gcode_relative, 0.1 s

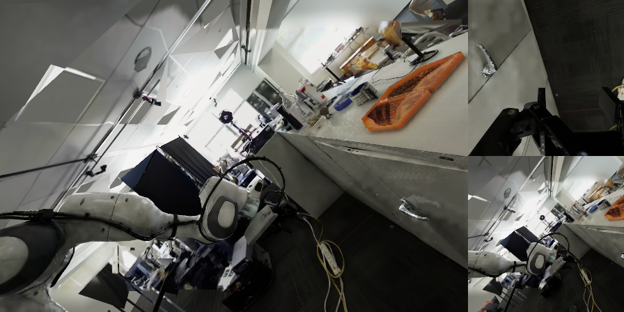R 534 11 -20, 29 -2 -96, -54 82 -18, 61. Camera 230 -533 344, 54 84 -8, 52 -40 -76

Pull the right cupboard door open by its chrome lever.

G91 G1 X7.7 Y-5.7 Z-6.9 A-0.6 B-0.7 C1.3 S54.2
